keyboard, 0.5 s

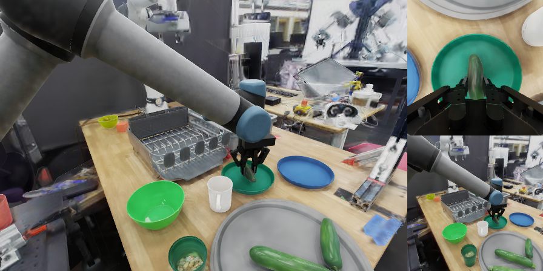R 136 404 563, 1 100 0, -99 1 -14, 26. Camera 448, -2 42 90, 100 5 0

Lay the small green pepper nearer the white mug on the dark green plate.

> a1 f3 w3
